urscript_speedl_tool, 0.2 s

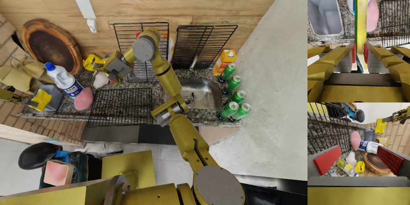R -271 489 393, -74 67 4, -67 -74 5, 81. L -643 548 286, 18 97 15, 98 -16 -13, 14. Base. Camera 916, -2 88 47, 100 2 0

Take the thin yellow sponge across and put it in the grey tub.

speedl(in_tool([0.000, 0.000, 0.000, 0.00, 0.00, 0.00]), a=5) # right
rq_move(0) # right
speedl(in_tool([-0.009, -0.013, -0.001, 0.02, 0.00, 0.02]), a=5) # left
rq_move(226) # left
set_base([0.000, 0.000, 0.01])
